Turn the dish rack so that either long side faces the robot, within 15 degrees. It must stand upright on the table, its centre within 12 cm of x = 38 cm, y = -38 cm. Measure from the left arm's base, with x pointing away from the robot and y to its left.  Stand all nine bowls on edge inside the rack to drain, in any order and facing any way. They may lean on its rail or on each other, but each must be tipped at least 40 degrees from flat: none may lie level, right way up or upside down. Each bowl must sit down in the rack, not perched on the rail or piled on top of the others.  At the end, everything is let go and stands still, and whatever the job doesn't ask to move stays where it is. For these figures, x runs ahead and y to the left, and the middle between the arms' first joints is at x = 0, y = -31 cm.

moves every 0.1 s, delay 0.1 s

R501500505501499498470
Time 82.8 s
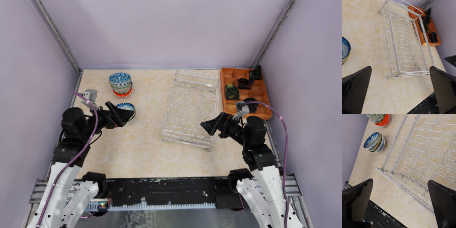C559 R543674347444529577572563529092 L456656352552521583573439470092

R501500510501497496470
R502500522503493491460
R503495532506490487468
R504486546512485482473
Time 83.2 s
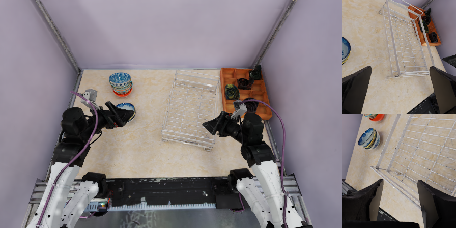C559 R544680350444536574574561526049 L456656352552521583573439470092

R503477556518480479489
R504477566521475474500
R505479572523472470500
R506483574523470468500
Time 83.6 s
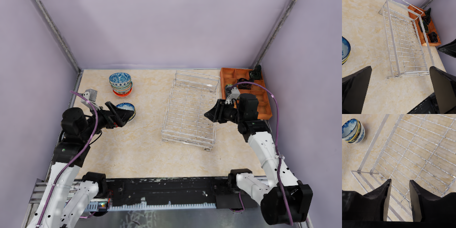C559 R546682367441547566580545540031 L456656352552521583573439470092

R507489571522470466500
R508495565519470466500
R508499562517470465500
R509503561516471465500
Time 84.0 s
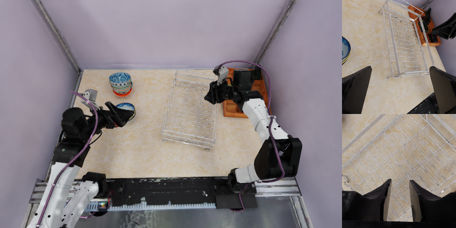C559 R548681391440554558575513565031 L456656352552521583573439470092

R510506560515471464500
R508508558513472464500
R506509557512472464500
R505509551510474467500
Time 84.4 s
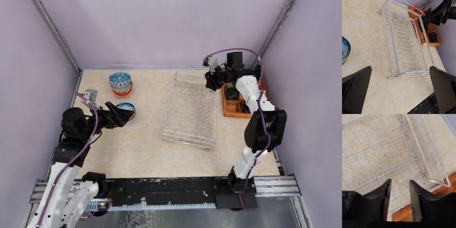C559 R552685413445566552555482581031 L456656352552521583573439470092

R506510545509477470500
R506509534507481475500
R504507527505484479500
R501504517503487485500
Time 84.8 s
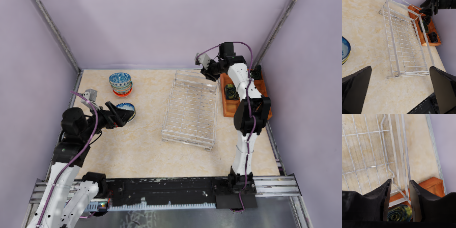C559 R554689429454575548531463587031 L456656352552521583573439470092

R498500512503490489500
R496499503501493493500
R495496499501495496500
R494493499501496498500
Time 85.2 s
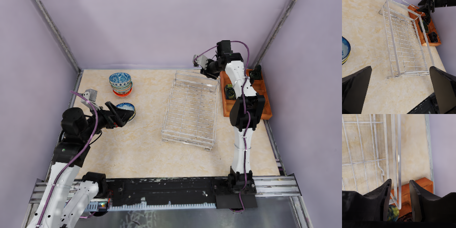C559 R556692433458578546521459589031 L456656352552521583573439470092

R493492499501497499500
R493492500502497499500
R493492500502498499500
R493494500
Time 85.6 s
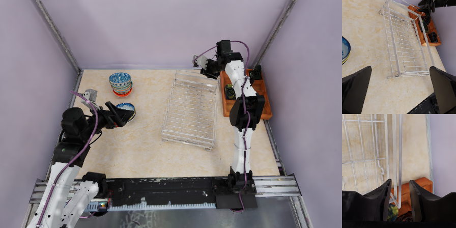C559 R556692433459579546519458589031 L456656352552521583573439470092

R495494500
R498495501
R501496501
R502498500
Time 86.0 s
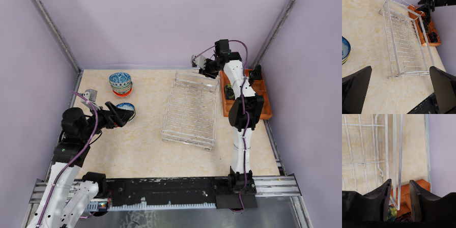C559 R554690433458578546517457589031 L456656352552521583573439470092

R502500500
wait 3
R501503501
R500506502
R499511505
R499516506
R498518507
R498522507
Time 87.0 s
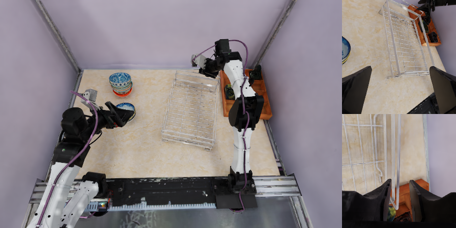C559 R554690434458578547517456588031 L456656352552521583573439470092

R499524506
R499525506
R499524506
R500523505
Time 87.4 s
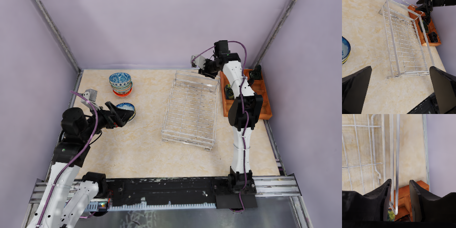C559 R554693435458578547517456588031 L456656352552521583573439470092

R500522505
R500519503
R500516503
R500515502
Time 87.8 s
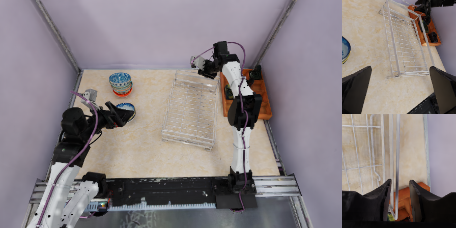C559 R553695436458578547517456588031 L456656352552521583573439470092

R500515501
R500514501
R500513501
R500512501
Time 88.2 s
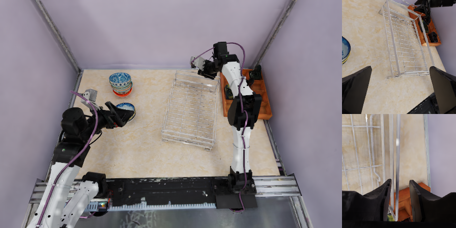C559 R553696437458578547517456588031 L456656352552521583573439470092

R500510500
R501505500
hold
R500497501
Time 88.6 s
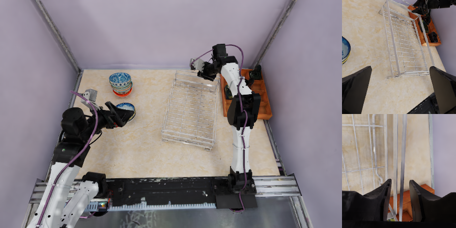C559 R553699437459579546517457589031 L456656352552521583573439470092

R500497501
R500497500
R501497500
R500498500
R500498500
R500497500
R500498500
R500498500
R500498500500500501469
R500498500500500501469
R500498500500500501480
